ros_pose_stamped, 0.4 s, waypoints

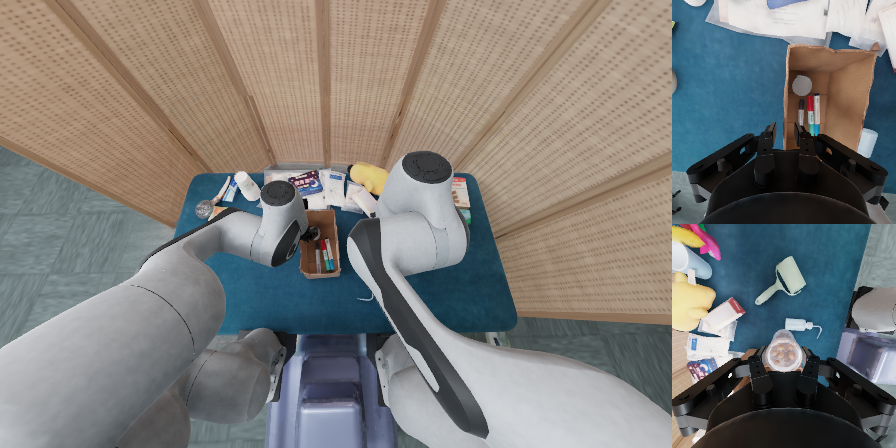R 345 -125 295, 0 0 -100, -99 -15 0, 53. L 362 123 171, 0 1 -100, 15 -99 -1, 30. Camera 154 -3 865, 37 1 -93, 4 -100 1
right_pose: {position: {x: 0.3453, y: -0.1249, z: 0.2953}, orientation: {x: -0.759, y: 0.651, z: 0.002, w: 0.001}}
right_gripper: {position: 0.0530}
left_pose: {position: {x: 0.3622, y: 0.1231, z: 0.1711}, orientation: {x: -0.997, y: -0.076, z: 0.000, w: 0.007}}
left_gripper: {position: 0.0298}

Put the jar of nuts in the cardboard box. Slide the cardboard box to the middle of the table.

right_pose: {position: {x: 0.3438, y: -0.1075, z: 0.2953}, orientation: {x: -0.758, y: 0.653, z: 0.002, w: 0.001}}
right_gripper: {position: 0.0132}
left_pose: {position: {x: 0.3547, y: 0.1606, z: 0.2250}, orientation: {x: -0.997, y: -0.074, z: 0.004, w: 0.003}}
left_gripper: {position: 0.0700}
